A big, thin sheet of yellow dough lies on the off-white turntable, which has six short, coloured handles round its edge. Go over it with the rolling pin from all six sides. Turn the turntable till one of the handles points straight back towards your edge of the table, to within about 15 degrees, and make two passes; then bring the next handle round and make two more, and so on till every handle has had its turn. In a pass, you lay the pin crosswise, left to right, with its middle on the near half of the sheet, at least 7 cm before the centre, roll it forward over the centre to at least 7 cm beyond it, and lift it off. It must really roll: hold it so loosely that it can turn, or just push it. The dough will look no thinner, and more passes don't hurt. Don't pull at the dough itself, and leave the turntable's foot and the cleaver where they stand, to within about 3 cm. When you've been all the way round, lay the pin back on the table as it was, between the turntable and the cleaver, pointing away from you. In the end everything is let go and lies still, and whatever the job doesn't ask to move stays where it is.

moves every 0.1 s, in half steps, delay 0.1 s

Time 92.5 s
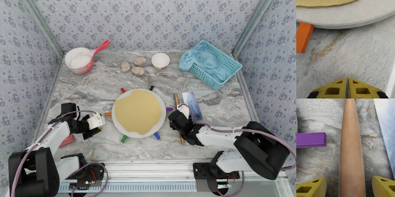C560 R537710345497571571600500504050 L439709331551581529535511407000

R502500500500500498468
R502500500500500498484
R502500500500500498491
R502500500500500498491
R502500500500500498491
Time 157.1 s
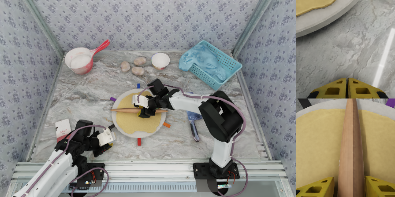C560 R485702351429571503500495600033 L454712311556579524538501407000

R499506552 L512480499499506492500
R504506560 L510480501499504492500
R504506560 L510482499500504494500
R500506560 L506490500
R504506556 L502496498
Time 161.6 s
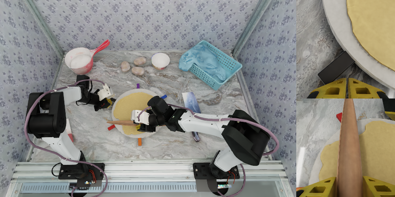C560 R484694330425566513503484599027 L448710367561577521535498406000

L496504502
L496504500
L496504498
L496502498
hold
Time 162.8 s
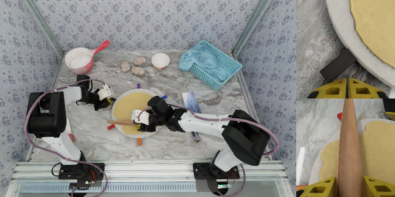C560 R484695330426566512503485599027 L447710368559577523536500407000

R498546504479490489490 L448472499
R496534504483490491490 L461480487494504498500
R496520500488490495514 L484490467490506497500
R494514498490490497506 L497492456490506495500
R496512498492492499500 L500488438494504494500
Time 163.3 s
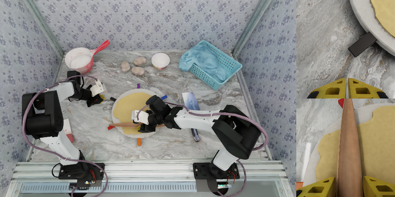C560 R485701330429570507501492600033 L438706371557578525537503407000

R498516496492492497500 L499480424498502494500
R500518496492494495500 L499474402
R500518498492494495500 L501466398504502496500
R502516498492494495500 L503472418502502496500
R502510496494496496500 L506480413500502494500
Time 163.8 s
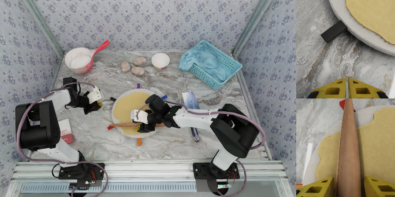C560 R484701331429570504499493600033 L437704359556578526537504407000

R502506496 L506486407500502494500
R500502496 L506490413498502494500
R500502504 L510486411500502494500
R503500510 L512488407502504494500
R503500510 L512494413497502492500
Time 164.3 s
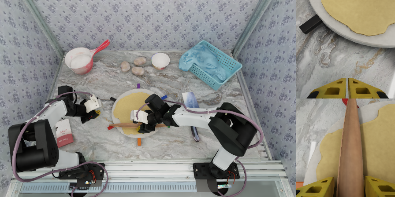C560 R484702330430571501497496600033 L436701346555578529537507408000

R507500522 L516494409497502492500
R510502531 L520498404497502492500
R510502531 L520500412497504490500
R509504545 L528502410497504490500
R504504554 L534508406497504490500
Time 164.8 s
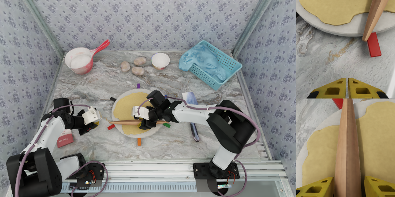C560 R486702335429571501498496600033 L437701333554578532538511408000

R499502546 L534508414495502490500
R502504558 L543512417495502490500
R502506562 L551520418493502488500
R500506554 L547524425491500489500
R502506562 L550528439491498491500
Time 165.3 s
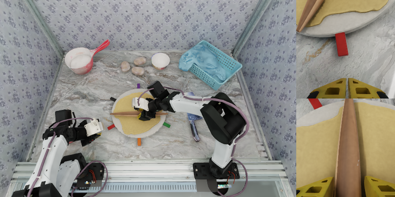C560 R485702348429570502498496600033 L442702321554576535536517408000

R504508564 L553532454489494493500
R501506552 L544534463488494495500
R506508558 L535532490494486496500
R506510558 L531530510498480498500
R502510560 L523522515502484498500
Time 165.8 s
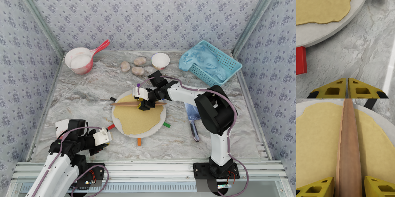C560 R484701362429570503498495600033 L453707312558576529531512406000

R506512556 L507510522504482498500
R508514536 L494500528506480498500
R505512520494498496500 L495502518506488498500
R504512506496498496485 L497504510504492500500
R504512500496498498485 L497504508504494500500
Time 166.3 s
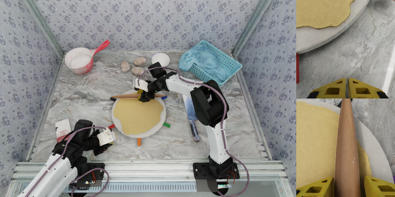C560 R484701373429570503498494600030 L455708313557576531536511407000

R504500498496500498491 L496504506
R504488498496500498491 L498500504
R503462484496500498491
R500436474500502500490
R500438474
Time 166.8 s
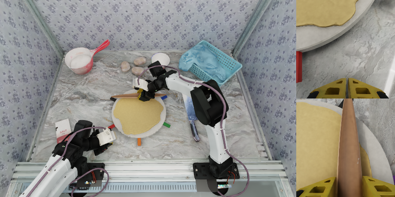C560 R485701373430571501497496600027 L455709314556576534538513408000

R499426454506502504490
R497426432508504505490
R496436414508504505490
R494450412510506505490
R493462420515510507490
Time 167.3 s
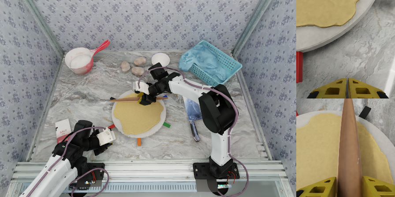C560 R485693361429571499495497600027 L455709314556575534538513408000

R495472424515512507490
R493478426517512509490
R492480434519514511490
R492484442519514511490
R490480469517514511490
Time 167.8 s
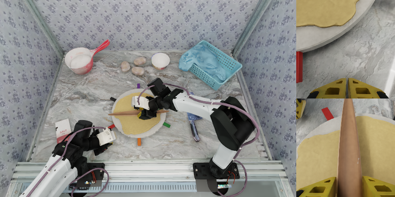C560 R486693341429571501495494600027 L455709314556575534538513408000

R491480481517514511490
R491480487515514511490
R495484480515514509490
R495482482513512511490
R495480488513512511490
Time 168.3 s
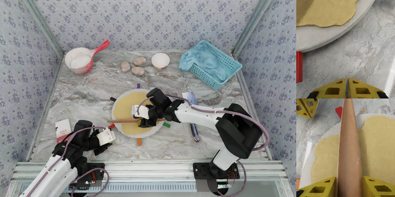C560 R485695333429570504496491600027 L455709314556575534538513408000

R496478496513512511490
R494478498513512511490
R494478496513510509490
R496480496513510509490
R496482494513510509490
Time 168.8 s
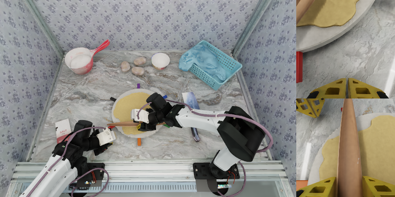C560 R485696330428569505497490599027 L455709314556575534538513408000

R496480498511510509490
R496478504511510509490
R497474510511510511490
R497474510511510511490
R499476508511510509490
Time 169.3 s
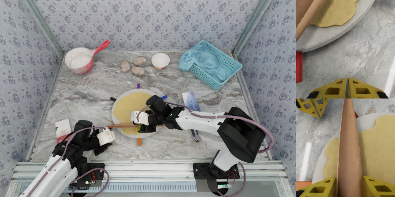C560 R484697328428569506498489599027 L455709314556575534538513408000

R499474508511510509490
R497476508509508507490
R495484508506506506490
R496494504
hold
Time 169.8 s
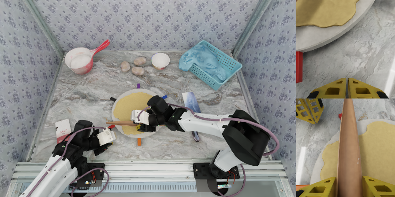C560 R484694330426566512502485599027 L455709314556575534538513408000

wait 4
R504514502496496496490
R506528504490494495490
R506540506485492491490
R506552504479490489490
R504552502479488487490
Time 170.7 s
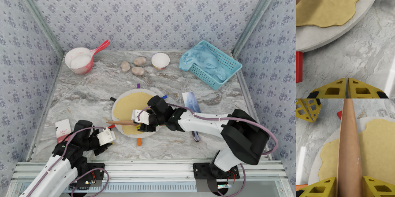C560 R485696330427567511503487599027 L455709314556575534538513408000

R500538500481488491490
R496520498488488495514
R496512496490490499506
R498512496492490497500
R500514496492492497500
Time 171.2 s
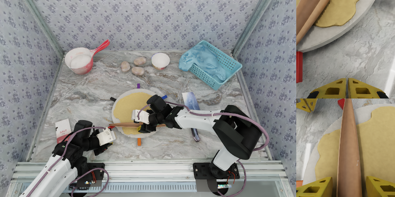C560 R485700331428570506501492600035 L455709314556575534538513408000

R500516496492492497500
R500516496492494497500
R502516496492494495500
R504512494494496494500
R502506496
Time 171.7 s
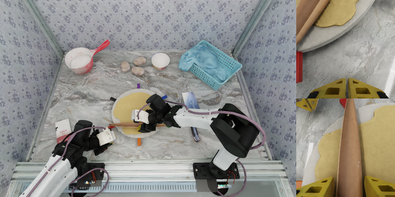C560 R485701331429570503498494600033 L455709314556575534538513408000

R502504496
R502504498
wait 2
R500502506
R503502512
R504502526 L502504494494502498500
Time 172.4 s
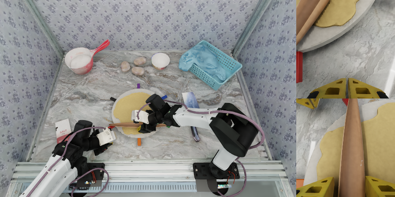C560 R485702330430571501497496600033 L455709314556575534538513408000

R505498538 L501506490488504497500
R502498556 L505506484482506495500
R501500568 L509506479478508493500
R499502578 L513498481484510493500
R499502582 L513490489487508493500
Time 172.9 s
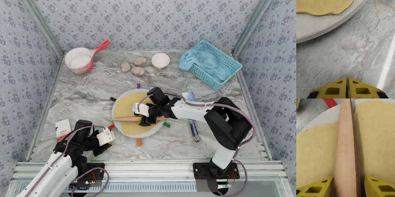C560 R485702341430571502499496600033 L454711312556578527539505408000

R502502558 L514486495493508492500
R502504556 L512484499497506492500
R502506558 L512480503499506492500
R499506550 L512480503502506494500
R502506558 L512480503500506494500
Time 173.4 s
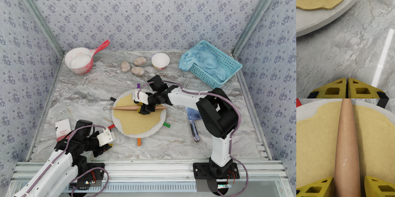C560 R484702357429571503499495600033 L454712311557579523537500407000

R504506560 L510484503500504496500
R500506560 L506490500
R504506556 L504496498
R506510536 L501498510
R505510520496496498500 L502498526
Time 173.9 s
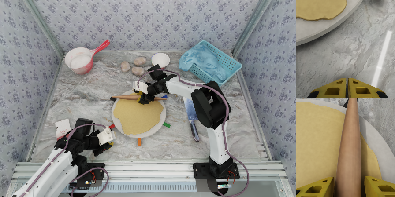C560 R484702371429570504499494600033 L455710311559578522536499407000

R504510506496496498485 L501498546
R502508500496498498485 L502496566508500497500
R502496498496498498491 L503490580514500497500
R502482498496500498491 L505488582518500497500
R501456486498500500491 L499486572518502497500
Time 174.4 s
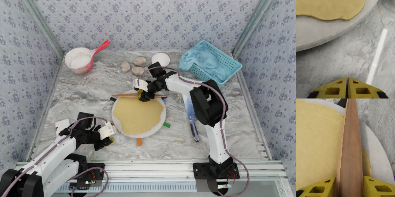C560 R484702373430571502498495600027 L455712317558580516536492407000

R500434472 L490488561518500497500
R500434472 L489490543516500497500
R499420452506502506490 L483490547514502499500
R495420432511502507490 L478492556514502499500
R494430414509504507490 L472492564512502499500
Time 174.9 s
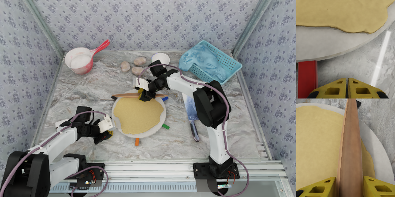C560 R486697369430572500497497600027 L453711325559579518536494407000

R490446412513506507490 L471494570512502499500
R491460420515508509490 L471494576512504501500
R495468424517510509490 L471496582510504501500
R493474428517512509490 L476496586510504501500
R489478433519512511490 L482498587508502501500
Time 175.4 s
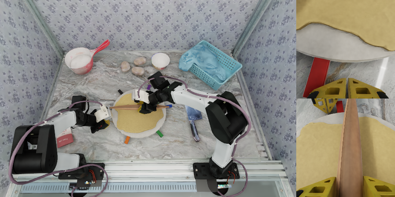C560 R486693349430571500495496600027 L448710339559578519536495407000

R490480439519514511490 L485500579508502499500
R490484447519514513490 L491500579506500500500
R489484461519514513490 L495502575
R490482471517514513490 L499502570
R489478487517514513490 L499504550
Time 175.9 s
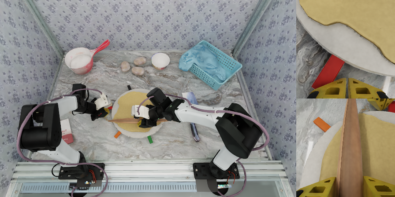C560 R485696333429571503496492600027 L446710354560578520535497406000

R492476497515514513490 L505506538
R492474503515512513490 L506506532
R494476502513510513490 L506508532
R494476500513510511490 L506508530
R494476498513510511490 L506508526
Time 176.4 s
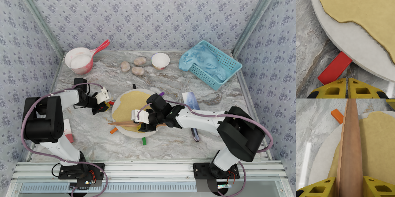C560 R485697330428570506498490599027 L446710362560577521535498406000

R494474500513508511490 L505508522
R494472504511508511490 L505508522
R495470508511508511490 L505508522
R495470508511508509490 L505508522
R495472508511508509490 L505508516
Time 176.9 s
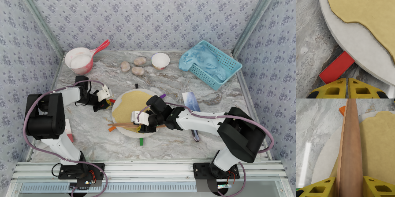C560 R485698328428569506498489599027 L447710365560577521535498406000

R497472508511508509490 L503508510
R496476506509508509490 L502510506
R496484506506506506490 L502510506
R496494504 L502510506
L500510506
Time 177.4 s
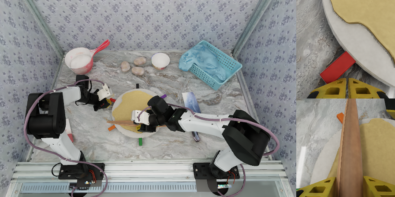C560 R484694329426566512502485599027 L447710366561577521535498406000

L500510506
L498508504
L498506504
L496504502
L496504500
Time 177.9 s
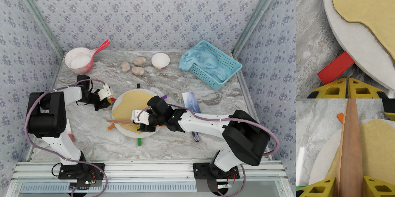C560 R484694330426566513503484599027 L448710367561577521536498407000

L496504498
L496502498
hold
hold
hold
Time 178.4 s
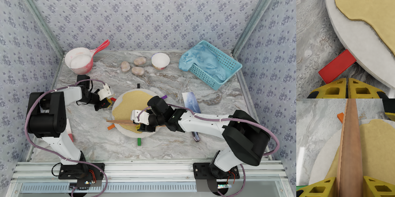C560 R484694330426566513503484599027 L448711367559577522536498407000

R500514502494496496490 L490496499
R500528504490494495490 L480490499
R502540504485492491490 L462480503
R502550504479490489490 L446470506
R500542506481490491490 L448472499
R496526506484490495490 L461478489494506498500
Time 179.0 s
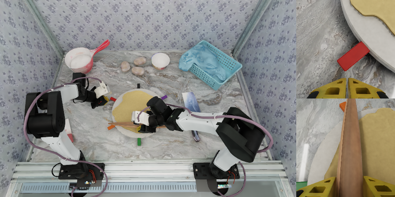C560 R485700330429569508502490599027 L442708371558578525538502407000

R494512502490490497514 L480476467492508497540
R494504500492492499506 L487466457492506495540
R494504500494492498500 L486446445492504495540
R498508500492494499500 L484420437496504494540
R498508500494494496500 L491422449500504494533
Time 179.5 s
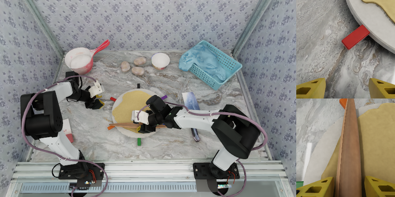C560 R485701330429570505500492600033 L436705368557579522537500407056

R498508500494494496500 L493428452500504494514
R500508500494496496500 L497438454497504492500
R504510496494496496500 L497444456497504492500
R506508496 L497444462499504492500
R504504502 L502452472501504492500
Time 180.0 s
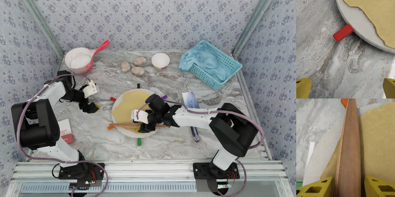C560 R485702330429571502498495600033 L433696362556580522537500407080

R503500510 L506462476499504492500
R504500526 L509468479499502492500
R507500538 L509470483501502492500
R506502558 L507468485503502492500
R505502570 L507468485503502492500
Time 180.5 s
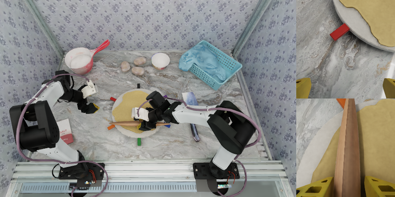C560 R485702334430571500497497600033 L433694360557580521536499407080

R501504580 L507472487501502492500
R501506582 L507482491502502494500
R502506560 L506494496
R502506556
R502506558
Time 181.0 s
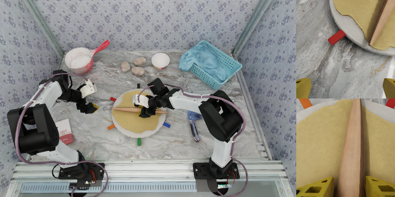C560 R485702351429570503499495600033 L434691359559578521535499406080

R499506550
R504508560
R506512560
R502510560
R504510554
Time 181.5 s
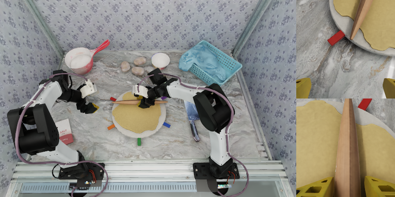C560 R484701365429570502498494600033 L434690359560577521535499406080

R506510534
R503510520
R502512506496498498485
R502512500496498498485
R502500496496500498491
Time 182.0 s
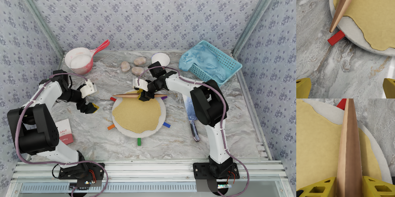C560 R484701374429570503498494600027 L434690359560577521535499406080

R502488496496500498491
R503462484496502498491
R500436472
R500434472500502502490
R499424454506502506490
